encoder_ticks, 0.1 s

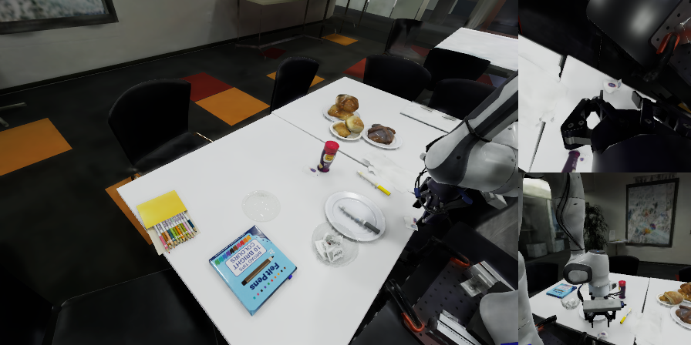R joints -15 11 -2 -168 35 179 -88, 268 -137 54, -2 0 -100, -57 82 1, 68. Camera 248 528 607, 54 -46 -71, -58 -81 8
1880,2177,2024,138,2450,4082,1048,68

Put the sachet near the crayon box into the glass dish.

1868,2177,2036,142,2463,4086,1033,68
